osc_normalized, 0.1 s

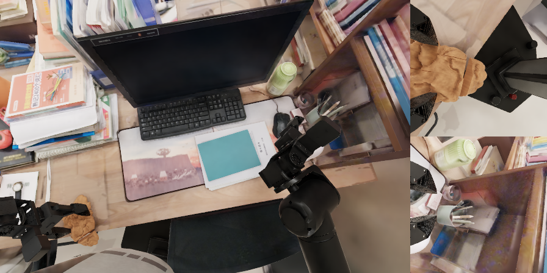R 491 -408 214, 69 -49 -53, -58 -82 0, 35. L 43 298 17, -20 -28 -94, -82 58 0, 74. Camera 250 -125 780, 25 4 -97, 18 -98 1

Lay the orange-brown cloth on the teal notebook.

[0.000, 0.000, 0.000, 0.000, 0.000, 0.000, 0.23, -0.003, 0.000, 0.000, 0.000, 0.000, 0.000, 0.22]
